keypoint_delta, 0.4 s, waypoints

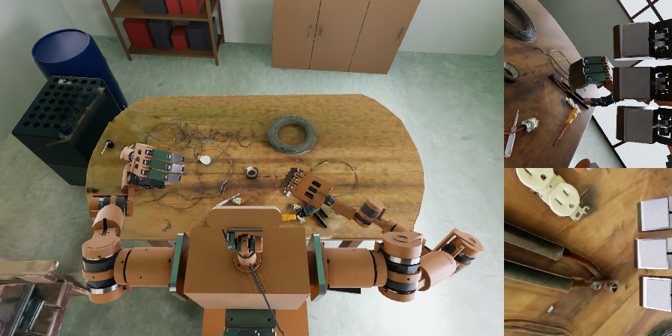R 166 1203 571, 5 100 2, 7 1 -100, 57, tips -135 -48 134, -159 -115 132, -135 -143 129, -112 -169 117. L -337 1008 587, 63 77 14, 73 -64 24, 35, tips -135 63 125, -133 105 123, -108 131 123, -81 152 113. Camera 1283, -2 85 53, 100 3 0

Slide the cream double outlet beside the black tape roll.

R513512502503496506503502515t500500500i501501500m499499500r499499500 L500500500497503499503497501t500501499i500500500m500500500r500500500
